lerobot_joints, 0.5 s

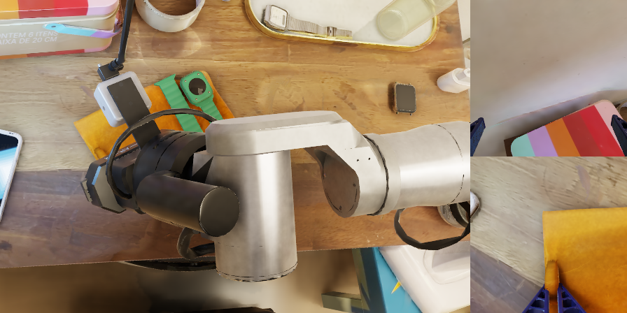R joints -59 -7 78 -94 -29 73 -16, 251 171 17, 28 37 -88, 46 -86 -21, 9. L joints -15 46 29 -132 59 88 83, 439 313 322, 79 -23 -57, -28 -96 0, 103. Camera 141 211 699, 16 -27 -95, -5 -96 27
{"right_j1.pos": -58.7, "right_j2.pos": -6.8, "right_j3.pos": 77.6, "right_j4.pos": -94.0, "right_j5.pos": -28.7, "right_j6.pos": 72.7, "right_j7.pos": -16.2, "right_grip.pos": 9, "left_j1.pos": -14.6, "left_j2.pos": 46.4, "left_j3.pos": 29.4, "left_j4.pos": -131.8, "left_j5.pos": 59.3, "left_j6.pos": 88.0, "left_j7.pos": 83.3, "left_grip.pos": 100}

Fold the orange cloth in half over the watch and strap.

{"right_j1.pos": -58.1, "right_j2.pos": -15.3, "right_j3.pos": 72.1, "right_j4.pos": -104.1, "right_j5.pos": -34.8, "right_j6.pos": 70.3, "right_j7.pos": -17.8, "right_grip.pos": 0, "left_j1.pos": -14.6, "left_j2.pos": 46.4, "left_j3.pos": 29.4, "left_j4.pos": -131.8, "left_j5.pos": 59.3, "left_j6.pos": 88.0, "left_j7.pos": 83.3, "left_grip.pos": 100}
